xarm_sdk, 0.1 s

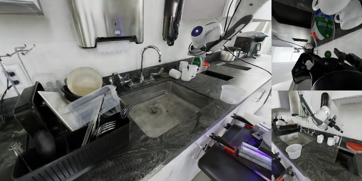R 661 -399 200, 25 -83 -50, 96 29 0, 82. Camera 104 668 393, 74 -47 -49, -54 -84 -2
arm.set_servo_cartesian([660.7, -398.5, 200.1, 179.7, 59.7, 106.8])
arm.set_gripper_position(826)

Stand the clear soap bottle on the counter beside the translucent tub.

arm.set_servo_cartesian([661.8, -399.2, 200.6, 179.7, 59.8, 106.9])
arm.set_gripper_position(411)
